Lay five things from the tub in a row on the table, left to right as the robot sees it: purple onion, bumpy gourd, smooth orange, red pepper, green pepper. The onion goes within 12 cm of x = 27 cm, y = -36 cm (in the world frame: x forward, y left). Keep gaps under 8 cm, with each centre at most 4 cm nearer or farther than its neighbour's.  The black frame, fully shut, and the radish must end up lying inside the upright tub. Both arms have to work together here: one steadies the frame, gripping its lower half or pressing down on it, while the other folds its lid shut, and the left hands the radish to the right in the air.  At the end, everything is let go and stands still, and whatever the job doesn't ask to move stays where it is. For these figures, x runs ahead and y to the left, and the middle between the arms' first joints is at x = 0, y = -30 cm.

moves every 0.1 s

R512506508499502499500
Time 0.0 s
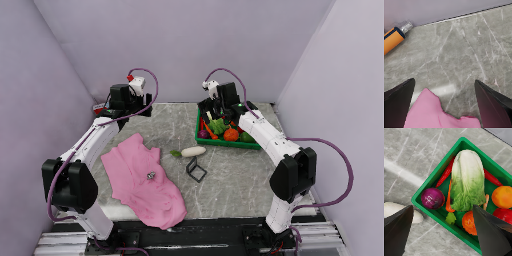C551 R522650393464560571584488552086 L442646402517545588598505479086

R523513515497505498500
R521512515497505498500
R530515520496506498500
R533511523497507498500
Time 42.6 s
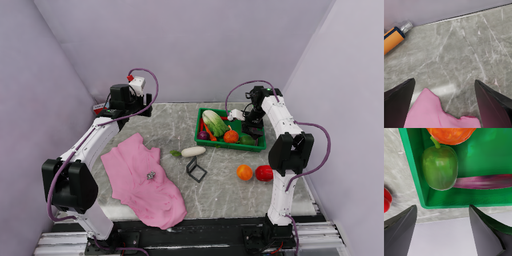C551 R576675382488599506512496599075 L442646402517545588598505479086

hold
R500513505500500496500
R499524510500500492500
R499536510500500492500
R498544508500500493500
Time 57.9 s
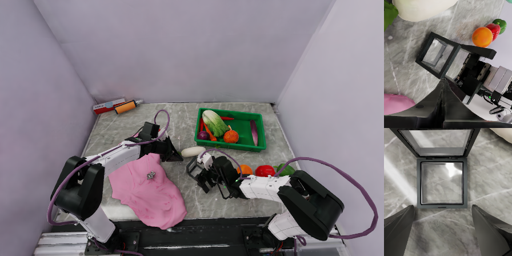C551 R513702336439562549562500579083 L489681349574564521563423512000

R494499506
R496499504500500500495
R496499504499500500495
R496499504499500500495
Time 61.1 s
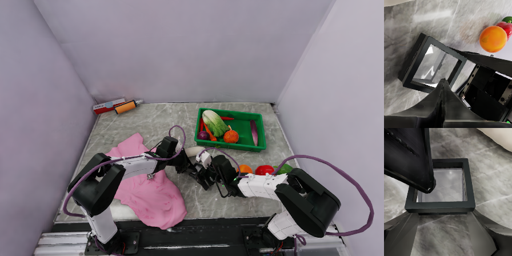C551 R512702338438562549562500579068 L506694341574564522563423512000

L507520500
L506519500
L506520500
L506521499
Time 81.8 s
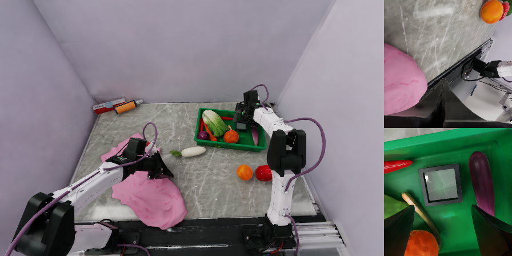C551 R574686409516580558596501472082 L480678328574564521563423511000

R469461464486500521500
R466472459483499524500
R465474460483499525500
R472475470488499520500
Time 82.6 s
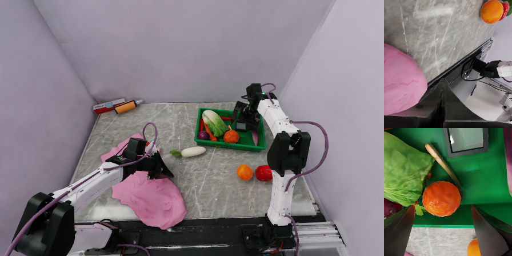C551 R563678395492592537592521467082 L480678328574564521563423511000

R481485483493499513500
R483487484493499512500
R484487486493499511500
R485488486494499511500
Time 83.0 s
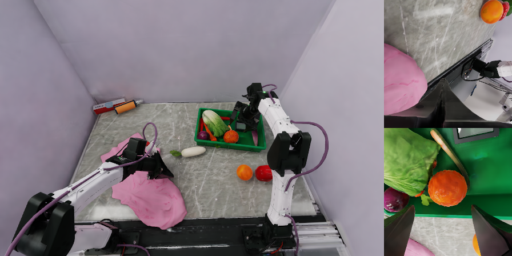C551 R560676393486593533590526465082 L480678328574564521563423511000

R485489486494499511500
R485490486494498510500
R488490488495498508500
R489490490496498507500
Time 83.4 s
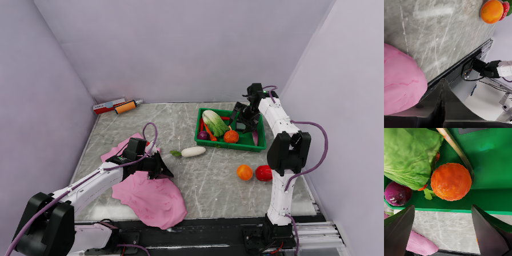C551 R559676391481594529589529464082 L480678328574564521563423511000

R491490493497498506500
R492490494498499505500
R492490494498499505500
R493490494499499505500
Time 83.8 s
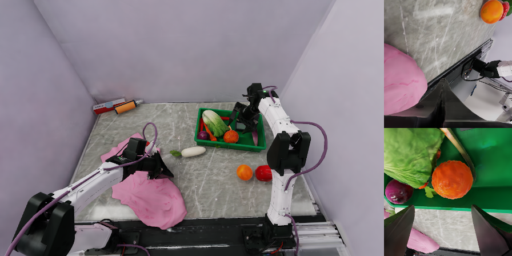C551 R558676390480594528588530463082 L480678328574564521563423511000

R493491495499499504500
R495493496499499503500
R497494498
R499496499
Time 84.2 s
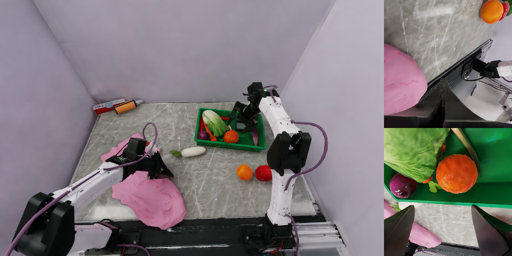C551 R556674389476593527587533464082 L480678328574564521563423511000

hold
hold
hold
hold
R500510501501505496500
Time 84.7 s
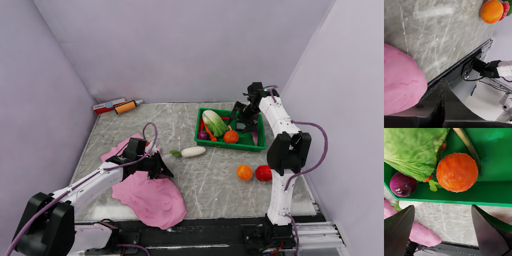C551 R556674389476593526587533463082 L480678328574564521563423511000

R499520502501510492500
R499533502501511491500
R499535503503510490500
R497526506507506493500
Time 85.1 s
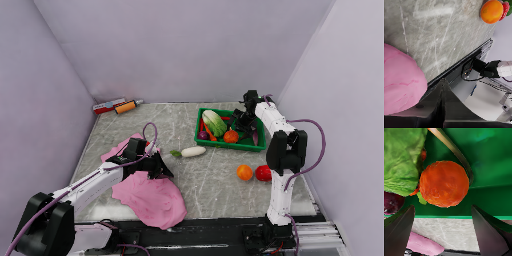C551 R557687387484596522585525454082 L480678328574564521563423511000

R497517509508504495500
R499510510509502496500
R499508510509501497500
R500510506507501497500
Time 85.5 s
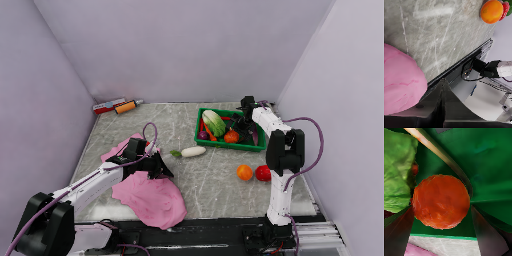C551 R557694388485596525584525453082 L480678328574564521563423511000

R500511503506500497500
R501510503506500497500
R501511503506500497500
R501505503505500497500
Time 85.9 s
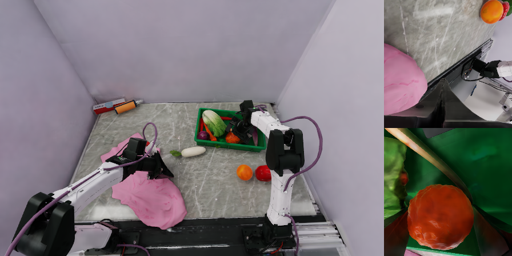C551 R557699388486596526584526453082 L480678328574564521563423511000

R501499504505500497500
R500496504504500497500
R500496502504500497500
R500496501503500497500
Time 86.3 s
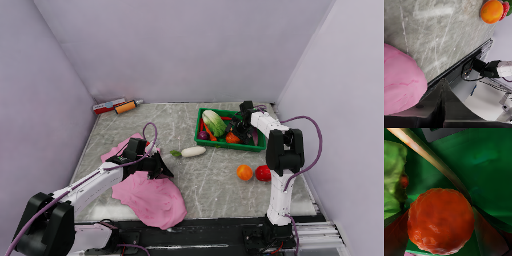C551 R557700388486595528584526453082 L480678328574564521563423511000

R501496501503500497500
R501495500503500497460
R499495500502500498460
R499495500502500499460
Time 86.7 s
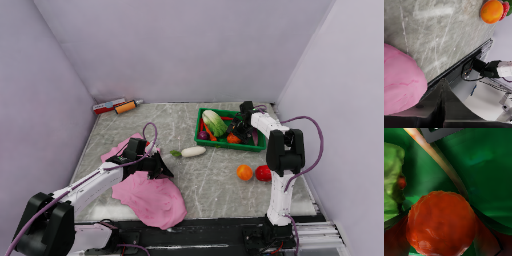C551 R558700388488595529585525453073 L480678328574564521563423511000

R498496501501499500460
R498498501501500500460
hold
R499491501
R498482502
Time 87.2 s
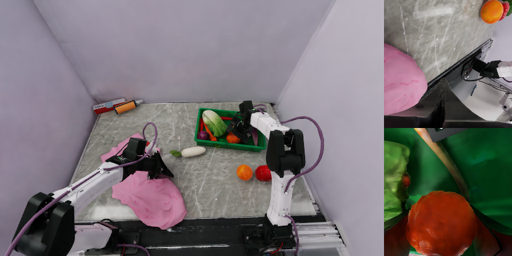C551 R557699388489595530585525453072 L480678328574564521563423511000

R499467503
R499453504
R499440503
R500435498
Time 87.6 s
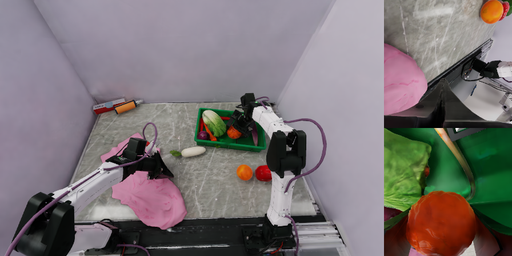C551 R557687392488594533585527454072 L480678328574564521563423511000

R500443493
R500454490495500500490
R501477487494500500490
R501493487493500500490
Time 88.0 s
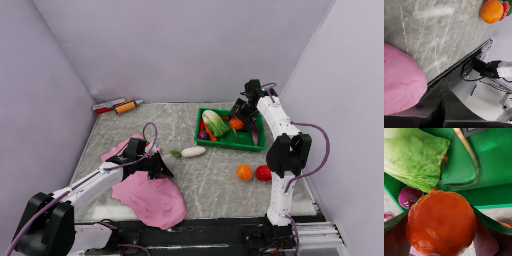C551 R557671393488592536585529455072 L480678328574564521563423511000

R501507489493500500490
R500507492494500500490
R500506496496500500490
R500506497496500500490
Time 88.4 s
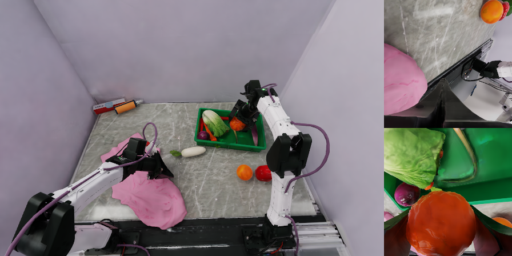C551 R557671390488594533585526454072 L480678328574564521563423511000

R500505499497500500490
R500505500
R500505502
R499507502
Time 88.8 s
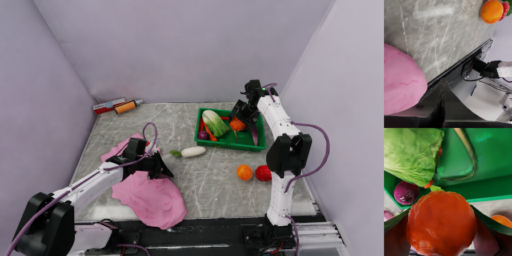C551 R557671390488594531585526454072 L480678328574564521563423511000

R500507502
R500504501
hold
hold
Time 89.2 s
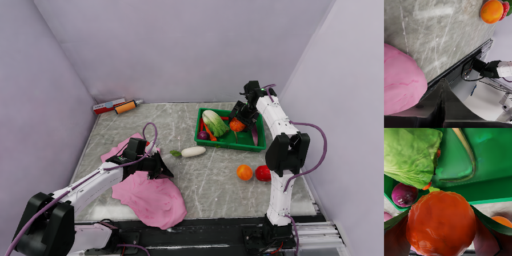C551 R557672390489595530585525453072 L480678328574564521563423512000

hold
R495498487501502501490 L503500506504506502540
R490498474501505501490 L506501512507512505540
R486497461501507500490 L509501517510515506540
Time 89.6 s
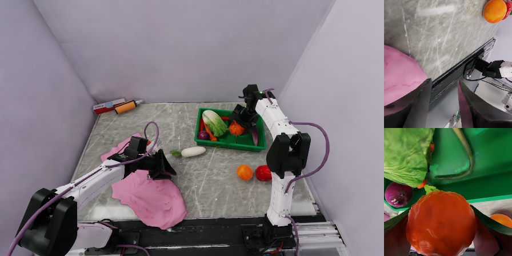C551 R556676387489596526584523451072 L480679329573565520565424510038

R483486458504509500490 L509499520513517506532
R484479465508510500490 L509498514514517506527
R486482466508511500490 L508499512514518507514
R488490465506512500490 L508500513514518507500
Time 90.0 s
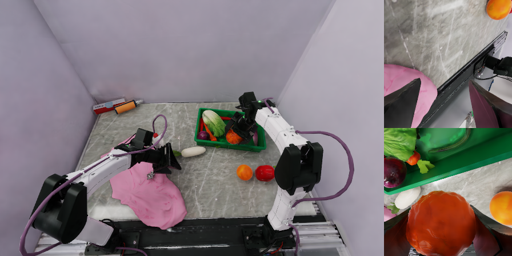C551 R550673372490596527581523446072 L482679335572567516569427494070

R489496465505512499490 L507501514513517507500
R488498463504512499490 L507502514513517508500
R488497463505512499490 L507503514513517508500
R489498464505512499490 L507502513513517508500
